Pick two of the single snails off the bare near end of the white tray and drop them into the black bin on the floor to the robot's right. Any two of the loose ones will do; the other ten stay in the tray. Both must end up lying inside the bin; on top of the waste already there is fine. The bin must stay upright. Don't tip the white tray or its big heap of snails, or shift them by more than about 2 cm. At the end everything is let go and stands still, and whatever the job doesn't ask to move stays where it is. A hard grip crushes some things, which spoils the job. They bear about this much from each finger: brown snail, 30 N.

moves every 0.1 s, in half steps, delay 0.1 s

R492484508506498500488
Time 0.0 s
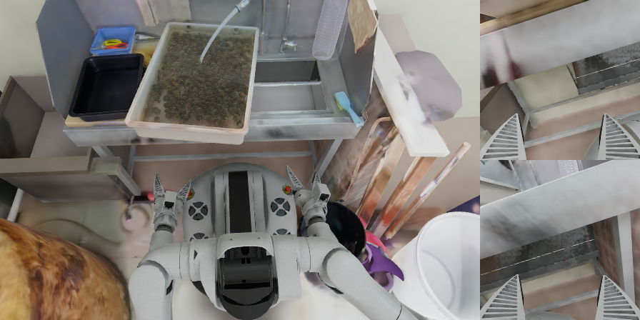C562 R562765381495533594595530495116e608716228 L433767374495536593596528495118e438729209

R483468517512496503488
R468438531520492503479
R460416538528490503488e491540512
R448392542534488504482e491546518
R448378542538486504488
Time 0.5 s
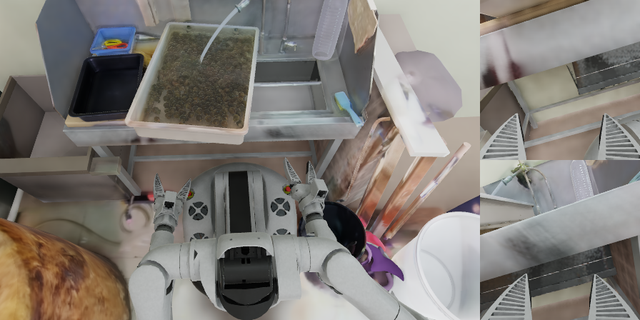C562 R555752387489518598595532505090e608721231 L433767374495536593596528495118e438729209

R444370541538484504482
R444372539536484502488
R442370545536482498482
R441370551536482498488
R439376559532480496481
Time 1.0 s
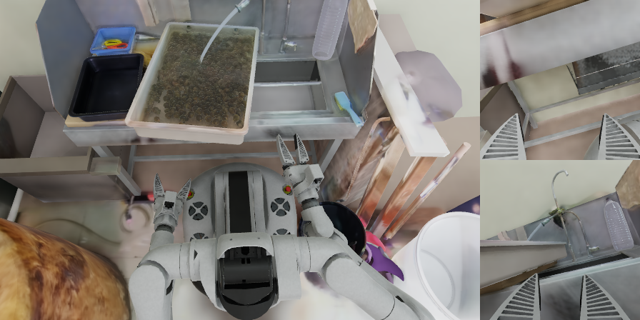C562 R542721398476488596592529527060e611733245 L433767374495536593596528495118e438729209

R435380563530478491488e539536640
R433382569527476487494e543516654
R431386571525476485500
R425394570521476481500
R421404570517474477500
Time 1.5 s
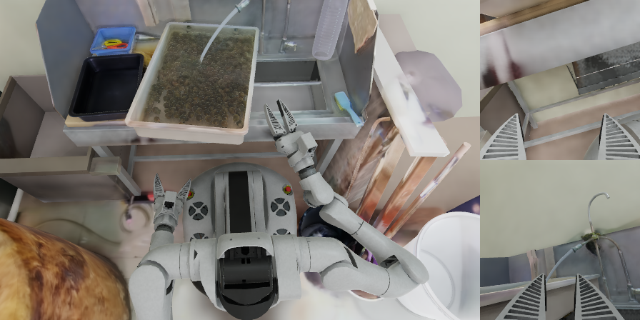C562 R526696414456472585586515549045e619739278 L433767374495536593596528495118e438729209

R421414564513472473500
R427424559509474470500
R434436547506474468500e490464622
R438436537506476468500e474478617
R445452527499476470500
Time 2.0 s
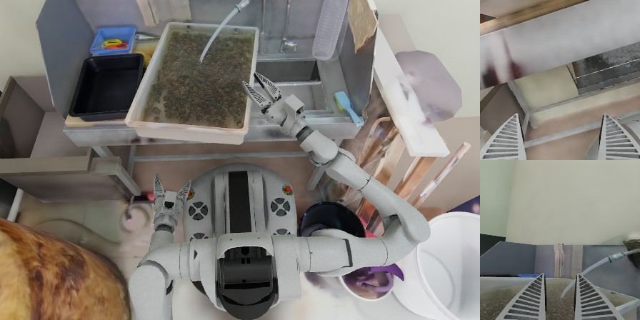C562 R506684428431484571572493569045e622728311 L433767374495536593596528495118e438729209

R449452518499476470500
R458458508495476470500
R460464500493476470500
R464468492492476468500
R469474486490478465500
